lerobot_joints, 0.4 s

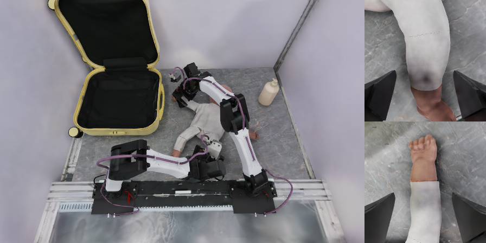R joints 27 142 125 -45 -20 -25, 482 -9 35, 23 51 -83, 85 -52 -8, 87. L joints -85 112 67 -13 -42 -45, 131 -115 30, 69 -34 -64, -45 -89 -2, 82. Camera -181 -8 937, 50 1 -86, 0 -100 -1
{"right_j1.pos": 26.7, "right_j2.pos": 142.3, "right_j3.pos": 125.0, "right_j4.pos": -45.0, "right_j5.pos": -19.7, "right_j6.pos": -25.4, "right_grip.pos": 99, "left_j1.pos": -85.0, "left_j2.pos": 112.3, "left_j3.pos": 66.9, "left_j4.pos": -12.6, "left_j5.pos": -41.8, "left_j6.pos": -45.5, "left_grip.pos": 94}

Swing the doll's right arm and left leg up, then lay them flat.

{"right_j1.pos": 26.9, "right_j2.pos": 142.9, "right_j3.pos": 125.2, "right_j4.pos": -43.9, "right_j5.pos": -18.7, "right_j6.pos": -25.1, "right_grip.pos": 100, "left_j1.pos": -85.2, "left_j2.pos": 112.2, "left_j3.pos": 66.9, "left_j4.pos": -12.2, "left_j5.pos": -42.2, "left_j6.pos": -45.8, "left_grip.pos": 94}
